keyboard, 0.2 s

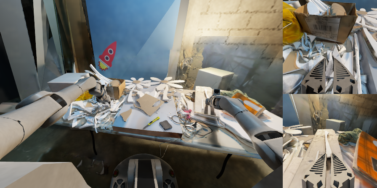R 619 506 738, 41 50 76, 90 -10 -42, 17. L -324 550 766, -9 80 60, 99 3 11, 32. Base. Camera 601, 0 51 86, 100 0 0

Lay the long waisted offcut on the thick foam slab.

R> r1 w1 z23 L> d1 w1 x4
